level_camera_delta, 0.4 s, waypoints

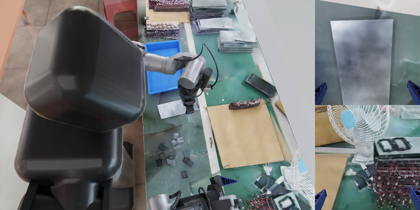R 276 720 6, 94 28 21, 22 0 -97, 103. L 131 900 438, 4 100 1, 25 0 -97, 103. Camera 948, 0 90 43, 100 0 0

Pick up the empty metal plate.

L493515502499500503500
